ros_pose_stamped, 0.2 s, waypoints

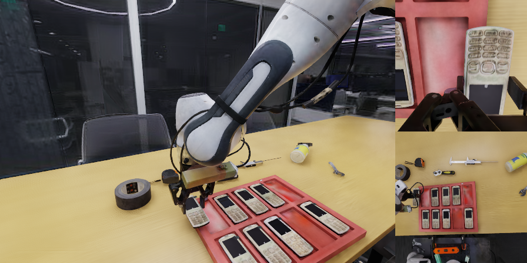R 514 264 64, 0 0 -100, 1 100 0, 55. Camera 67 458 473, 86 -40 -31, -42 -91 0
pose: {position: {x: 0.5144, y: 0.2637, z: 0.0644}, orientation: {x: -0.007, y: -1.000, z: 0.001, w: 0.001}}
gripper: {position: 0.0551}

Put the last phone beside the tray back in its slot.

pose: {position: {x: 0.5060, y: 0.2100, z: 0.0593}, orientation: {x: 0.000, y: -1.000, z: 0.000, w: 0.001}}
gripper: {position: 0.0423}
